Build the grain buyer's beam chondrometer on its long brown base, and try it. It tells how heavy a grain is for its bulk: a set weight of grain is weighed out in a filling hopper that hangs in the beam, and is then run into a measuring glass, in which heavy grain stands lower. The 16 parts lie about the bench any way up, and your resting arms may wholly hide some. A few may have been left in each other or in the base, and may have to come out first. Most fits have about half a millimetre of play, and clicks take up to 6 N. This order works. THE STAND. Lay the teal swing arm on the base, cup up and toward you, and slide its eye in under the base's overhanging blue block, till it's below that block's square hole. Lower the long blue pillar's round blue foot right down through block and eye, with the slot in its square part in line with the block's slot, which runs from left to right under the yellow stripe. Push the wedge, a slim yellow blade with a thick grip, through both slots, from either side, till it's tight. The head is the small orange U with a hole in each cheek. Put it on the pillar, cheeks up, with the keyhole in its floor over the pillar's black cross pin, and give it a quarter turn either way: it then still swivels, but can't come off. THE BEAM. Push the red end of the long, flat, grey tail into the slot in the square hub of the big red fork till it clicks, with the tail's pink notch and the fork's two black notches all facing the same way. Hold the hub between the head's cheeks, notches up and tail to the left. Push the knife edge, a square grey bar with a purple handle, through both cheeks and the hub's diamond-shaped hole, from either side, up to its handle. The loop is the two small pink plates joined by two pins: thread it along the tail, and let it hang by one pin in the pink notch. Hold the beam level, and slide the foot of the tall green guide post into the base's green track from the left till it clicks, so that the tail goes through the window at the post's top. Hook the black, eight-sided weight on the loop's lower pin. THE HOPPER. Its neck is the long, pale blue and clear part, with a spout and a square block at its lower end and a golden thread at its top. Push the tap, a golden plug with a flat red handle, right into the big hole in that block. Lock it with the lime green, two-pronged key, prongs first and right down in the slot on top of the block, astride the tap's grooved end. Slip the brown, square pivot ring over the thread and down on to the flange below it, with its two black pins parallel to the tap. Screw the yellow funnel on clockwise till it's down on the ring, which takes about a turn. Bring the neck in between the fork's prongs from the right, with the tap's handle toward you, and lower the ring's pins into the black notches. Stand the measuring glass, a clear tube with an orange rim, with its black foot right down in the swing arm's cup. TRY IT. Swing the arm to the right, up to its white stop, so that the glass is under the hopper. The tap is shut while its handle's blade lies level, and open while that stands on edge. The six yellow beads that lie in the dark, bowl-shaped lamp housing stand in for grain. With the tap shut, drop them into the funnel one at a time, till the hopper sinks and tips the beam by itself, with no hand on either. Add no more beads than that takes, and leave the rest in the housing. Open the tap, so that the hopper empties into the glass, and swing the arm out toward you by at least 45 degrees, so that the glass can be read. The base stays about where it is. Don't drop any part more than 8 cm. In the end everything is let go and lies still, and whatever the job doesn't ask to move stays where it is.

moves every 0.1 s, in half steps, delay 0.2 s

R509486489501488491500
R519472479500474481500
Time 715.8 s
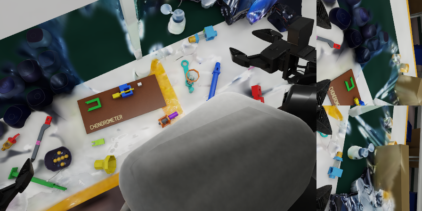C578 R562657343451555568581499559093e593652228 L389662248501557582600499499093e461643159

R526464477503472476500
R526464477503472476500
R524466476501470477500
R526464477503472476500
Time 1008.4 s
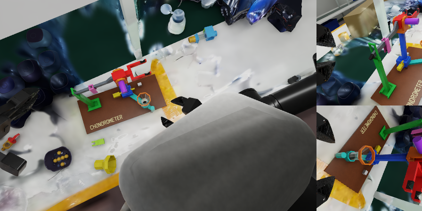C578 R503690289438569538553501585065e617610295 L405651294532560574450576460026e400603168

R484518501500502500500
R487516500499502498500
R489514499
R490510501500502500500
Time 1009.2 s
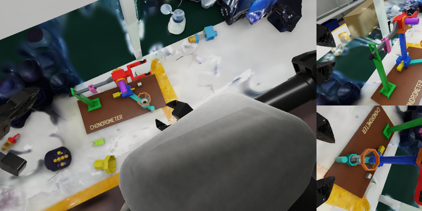C578 R499696288441571539556500583065e610617296 L405651294532560574450576460026e400603168

R496504499
hold
hold
hold
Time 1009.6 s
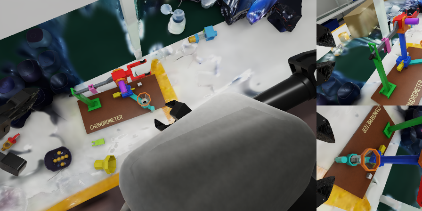C578 R498697288442571540556500583065e608618297 L405651294532560574450576460026e400603168

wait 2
R493508504500500500467
R486516509501500502467
R485520511501500502475
R485520511500500500491
R483520512
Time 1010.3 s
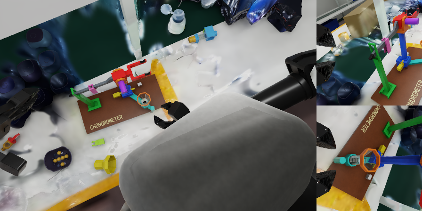C578 R496700289441571540556500583038e606619297 L405651294532560574450576460026e400603168

R483520512
R485520511
R487516511
R490514507
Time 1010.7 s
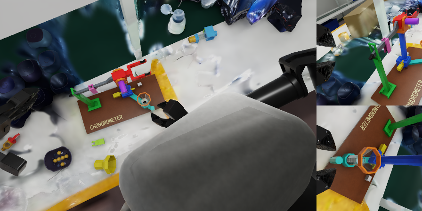C578 R493704291441571540556500583033e603621297 L405651294532560574450576460026e400603168

R495508504
R495506504
R493506504
R493508504
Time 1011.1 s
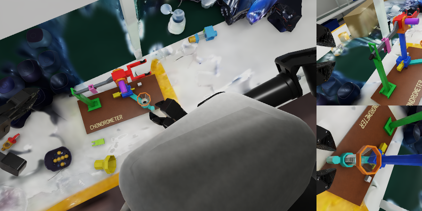C578 R491706293442571540556500583033e601623298 L405651294532560574450576460026e400603168

R492508502
R493508504
R495506504
hold
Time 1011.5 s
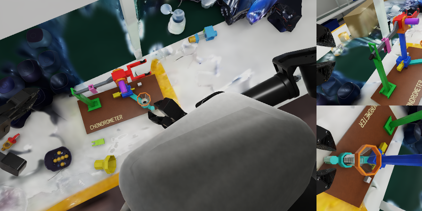C578 R490707294442571540556500583033e600623298 L405651294532560574450576460026e400603168

hold
hold
hold
R499500498500500500467
R500500500500500500467
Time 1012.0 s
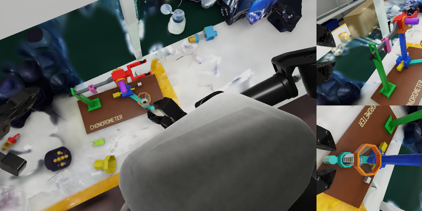C578 R489708294442571540556500583033e599624298 L405651294532560574450576460026e400603168

R500500500500500500477
R500500500500500500485
R500500500500500500485
R500500500500500500485
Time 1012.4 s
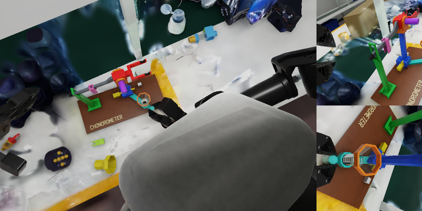C578 R489708294441571539556500583016e600623298 L405651294532560574450577460026e400603168

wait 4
R509500514500486500490
R515500527500472500490
R521500539504468499490
R520500542504468499490
R516500543504468499490
R515500546504468499490
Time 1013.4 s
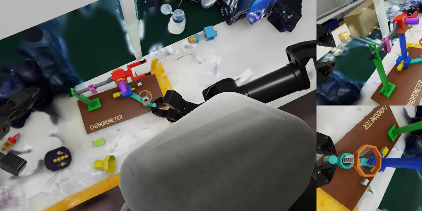C578 R491708297435571528542502591016e604617300 L405651294532560574450577460026e400603168

R513500548504468499490
R510500551504470499490
R506500553504470499490
R504500553504470499490
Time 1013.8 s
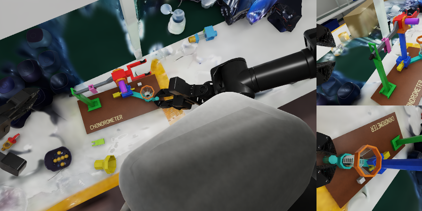C578 R493708304430571509514502599016e607608303 L405651294532560574450577460026e400603168

R501500554504470499490
R497500551504468501490
R496500535504482501490
R496500528502486499490
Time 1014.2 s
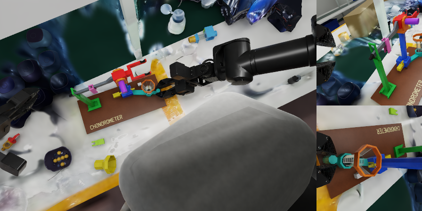C578 R494708312430571492490502599016e604605306 L405651294532560574450577460026e400603168

R495500523500480500490
R495500525502480499490
R494500521502484499490
R495500516502486499490
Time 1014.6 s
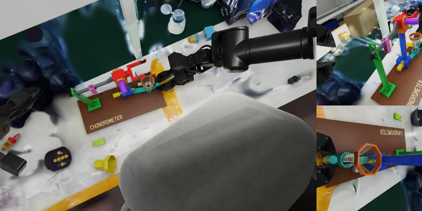C578 R494708317431571483477501597016e600605308 L405651294532560574450577460026e400603168

R496500514502490499490
R497500509
R497500509500494500490
R495500512500490500490
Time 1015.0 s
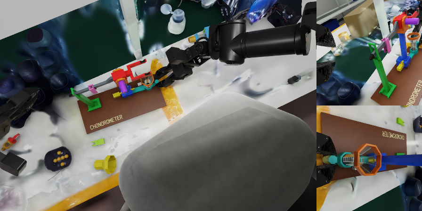C578 R493708320433571477468501595016e596605309 L405651294532560574450577460026e400603168

R494500513503490501490
R495498510503492501490
R496498508
R496500508
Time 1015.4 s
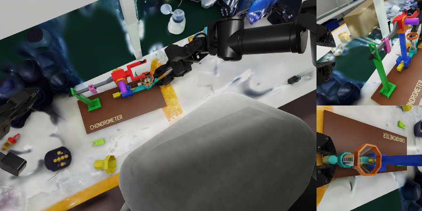C578 R492708321435571473462501593016e594606310 L405651294532560574450577460026e400603168

R496500508
R496500508
R496498508
R496498508
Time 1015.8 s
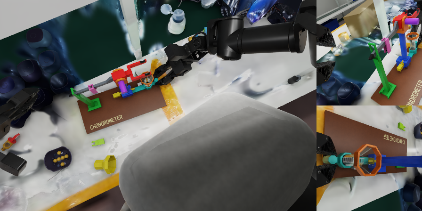C578 R492708321435570472461501592016e593606310 L405651294532560574450577460026e400603168

R496500508
R496500508
R496498508
R496498508
R496500508
R496500508
R496498508
R496498508502502499516
R496500508502502499516
R496498508502502499513
R499498503500500500506
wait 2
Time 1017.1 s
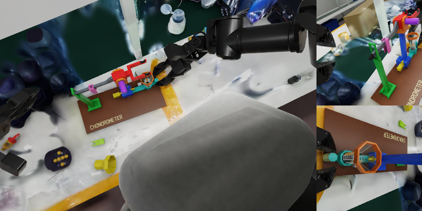C578 R492708322435571473462500592030e593606310 L405651294532560574450577460026e400603168

hold
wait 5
R521478508500500500527
R541456516500500500527
R561460520503510503521
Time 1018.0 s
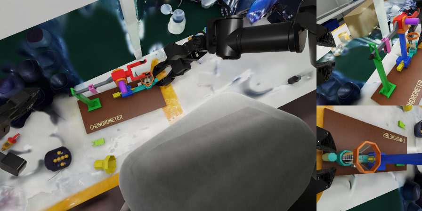C578 R492707322435571472461501592034e594605310 L405651294532560574450577460026e400603168

R568474510506518504508
R549492497503512501500
R546498494503514503500
R559502494504524507500
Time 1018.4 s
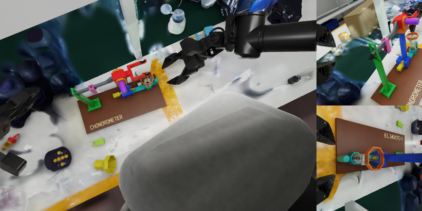C578 R502701325432570478468498595058e605600307 L405651294532560574450577460026e400603168

R566510489501524504500
R563510482501522504500
R565504488504526507500
R565510488503522503500
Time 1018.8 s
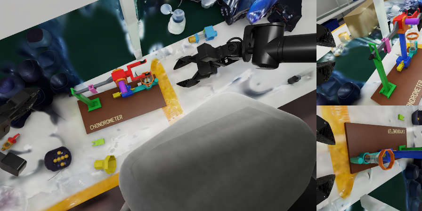C578 R514701324427567492484494598058e617598299 L405651294532560574450577460026e400603168

R564508484504522505500
R567504487504526507500
R566512483501524504500
R562508484502522506500
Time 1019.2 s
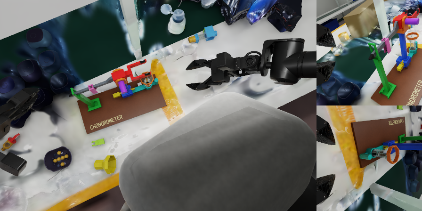C578 R526701324423563508502490599058e627597290 L405651294532560574450577460026e400603168

R567506487504526507500
R567512485503524503500
R566512483501522504500
R569506486504526505500
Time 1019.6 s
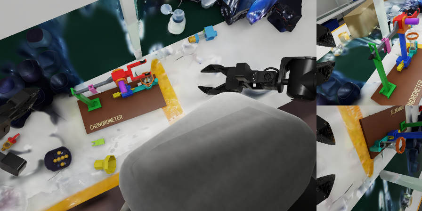C578 R539702322423559524520487597058e634595282 L405651294532560574450577460026e400603168

R569514486503524501500
R566512483501522504500
R572508488504526505500
R569514484501522502500
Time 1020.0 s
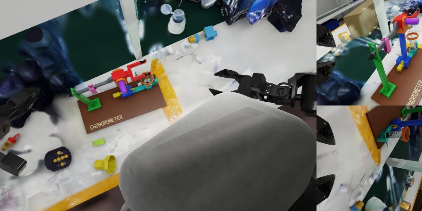C578 R551702321426555539537486592058e637594277 L405651294532560574450577460026e400603168

R565512481501522504500
R572508488504528505500
R563516480501522504500
R561514481501520504500
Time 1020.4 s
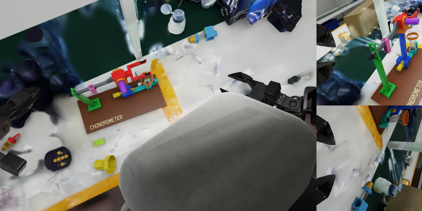C578 R563702320431550552552485584058e638595275 L405651294532560574450577460026e400603168

R570510484504524505500
R563512482503522503500
R560514479501520504500
R566510483502524506500
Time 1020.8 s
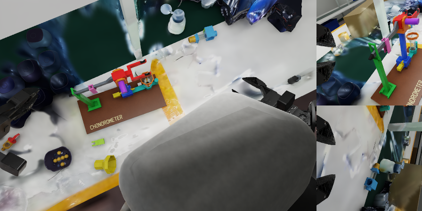C578 R578703318441545567569485571058e636601275 L405651294532560574450577460026e400603168

R562514482501522502500
R559512481503520503500
R567506485504524507500
R560510483501520504500
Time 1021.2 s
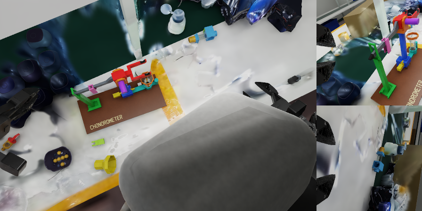C578 R591704316452541578581487557058e634608274 L405651294532560574450577460026e400603168

R560510483503522503500
R567506487504526507500
R556510484502520506500
R560508485503522503500e507520449
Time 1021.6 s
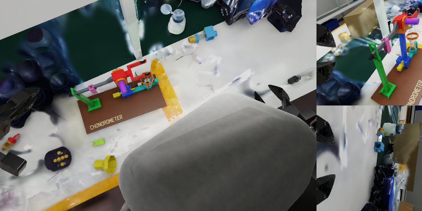C578 R604705315465536587591489541058e633615270 L405651294532560574450577460026e400603168

R570506488504526505500e521510420
R567504485504524505500
R571502486504526505500
R574502487504530505500
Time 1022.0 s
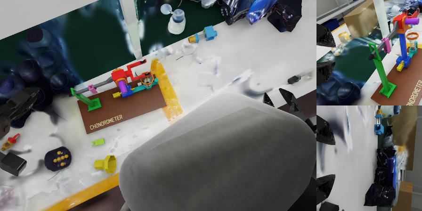C578 R616706313478532592596493526058e633620259 L405651294532560574450577460026e400603168

R567502485504526505500
R558502486504522505500
R559502487504524505500
R551502490504520505500
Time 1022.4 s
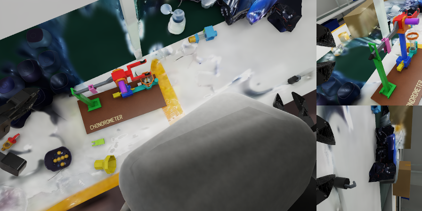C578 R629707311493529596600496508058e634622246 L405651294532560574450577460026e400603168

R537502492503516503500
R527502504503510501500
R516504516
R510504518501504502500e501498485
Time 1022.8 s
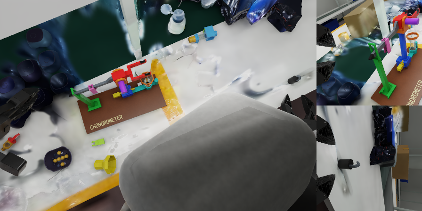C578 R638707310505526596600499495058e634624240 L405651294532560574450577460026e400603168

R507502515e502496480
R511498509
R509502508
R505504509500502500500
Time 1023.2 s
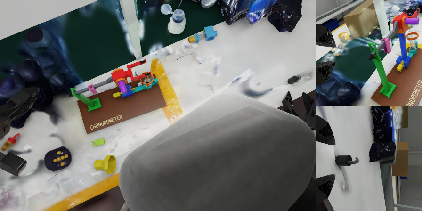C578 R640708313507526596600500493058e633624238 L405651294532560574450577460026e400603168

R506502511
R506502511500504500500e498500482
R502500506e498500480
R506494500
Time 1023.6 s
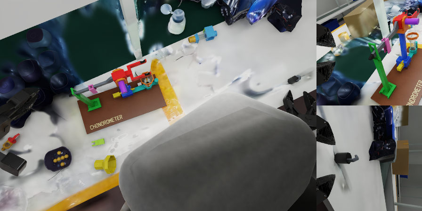C578 R641709315508526596600500492058e633624238 L405651294532560574450577460026e400603168

hold
hold
hold
R495508523500508500490
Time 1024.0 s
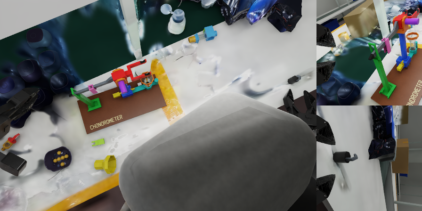C578 R642709315509526596600500490058e633624236 L405651294532560574450577460026e400603168

R492512540500514500490
R487504540503510501492
R496502533501506502500
R502506531
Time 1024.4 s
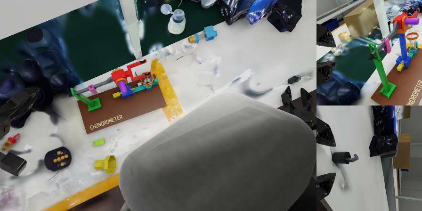C578 R641711319515526595599500484050e633625237 L405651294532560574450577460026e400603168

R503502530e495506497
R504500520502502499500e495506491
R508498512
R504502511
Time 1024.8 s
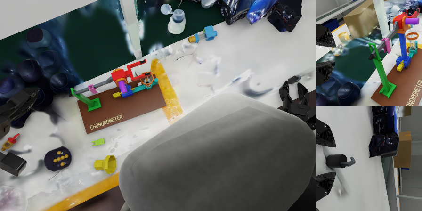C578 R641712325517527595598501483049e632626239 L405651294532560574450577460026e400603168

R504502513
R504502513
R504502513
R502502514
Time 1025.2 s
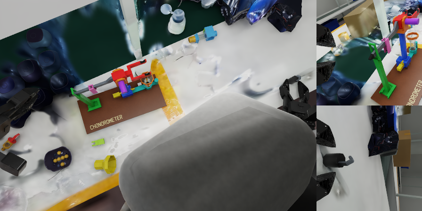C578 R641712327517527595598500482049e631627238 L405651294532560574450577460026e400603168

R504500511
R502500508
hold
hold
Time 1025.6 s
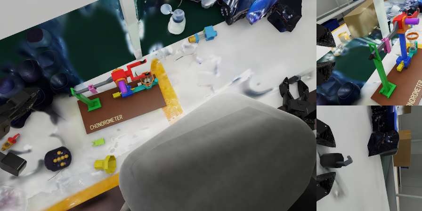C578 R642713329517527595598500482049e631627239 L405651294532560574450577460026e400603168

hold
R503498501500500500460
R502498499500500500460
R500500500500500500461
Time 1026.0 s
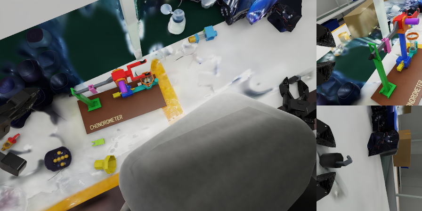C578 R642713329517526595598500482044e631627239 L405651294532560574450577460026e400603168

R500500500500500500473
R500500500500500500473
R500500500500500500473
hold
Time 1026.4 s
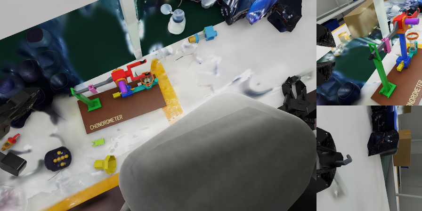C578 R642713329518526595598500482028e632626240 L405651294532560574450577460026e400603168

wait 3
R500472500
R500444500
R487434500
R475442495500494500490
R453464492501488502490
R437484487501486502490
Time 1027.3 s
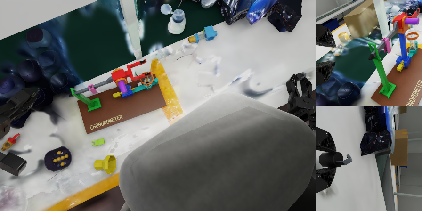C578 R642704329519526595598500481028e637619242 L405651294532560574450577460026e400603168

R426492484501484502490
R455494491500490500490
R456494493501492502490
R440492490501488502490
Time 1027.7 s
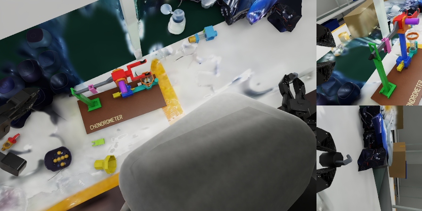C578 R629699327508526596600501491028e639615244 L405651294532560574450577460026e400603168

R427490488501484502490
R455492491500490500490
R454492494501490502490
R438490490501486502490
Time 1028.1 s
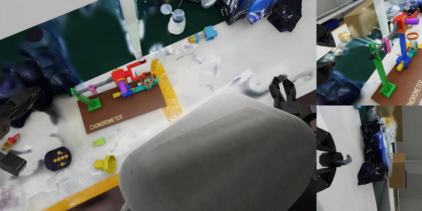C578 R617698325500526597600501500028e639614244 L405651294532560574450577460026e400603168

R427488490501486502490
R454492494501492502490
R454490494501490502490
R438490490501486502490
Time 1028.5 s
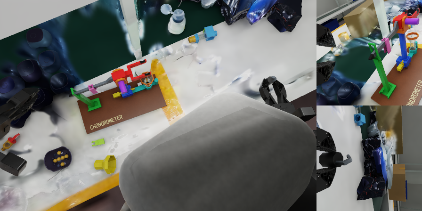C578 R605697322491526596600502508028e639613245 L405651294532560574450577460026e400603168

R427488490501484504490
R452492494501492502490
R452490494503492501490
R436488491503486501490
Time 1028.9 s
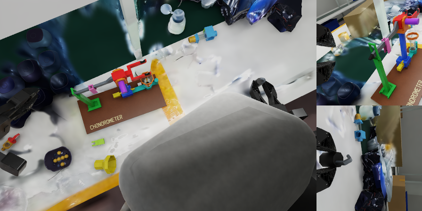C578 R594695320483526595598503517028e639613245 L405651294532560574450577460026e400603168

R427488490501486504490
R451492492501490504490
R449490491501490502490
R436490489501488502490
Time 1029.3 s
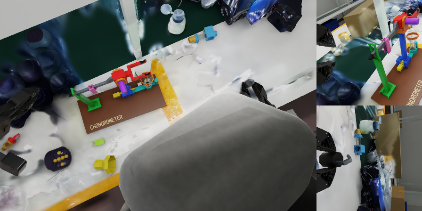C578 R582694318474525593597503526028e639614246 L405651294532560574450577460026e400603168

R425484488501484504490
R449490493501490502490
R449490493501490502490
R436490489501488502490
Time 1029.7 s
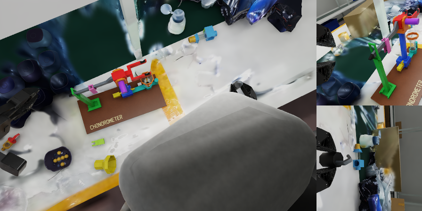C578 R570693316466525591594504534028e638615246 L405651294532560574450577460026e400603168

R424486486501486504490
R449488493501490504490
R449488493501490504490
R436490489501486502490
